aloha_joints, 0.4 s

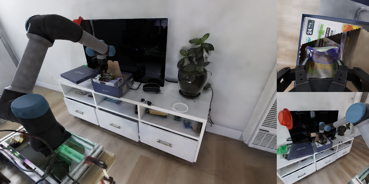R joints -172 -45 77 -120 -86 -92, 697 253 177, -4 6 -100, 98 19 -3, 53. Camera -180 -632 698, 73 44 -52, 48 -87 -6
[-2.997, -0.783, 1.339, -2.094, -1.505, -1.613, 0.62]

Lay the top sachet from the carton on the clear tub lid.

[-3.169, -0.866, 1.392, -2.029, -1.514, -1.757, 0.15]
